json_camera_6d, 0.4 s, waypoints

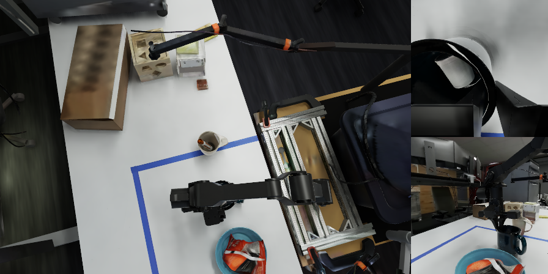R 16 216 966, 9 25 96, -98 21 3, 8. Camera 1078, 0 -26 -96
{"arm": {"position": [0.016, 0.216, 0.966], "rotation": [0.199, 0.943, -0.265, -0.976, 0.214, 0.030], "gripper": 0.008}}

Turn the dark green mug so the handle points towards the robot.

{"arm": {"position": [0.019, 0.230, 0.963], "rotation": [0.489, 0.842, -0.227, -0.869, 0.494, -0.040], "gripper": 0.000}}
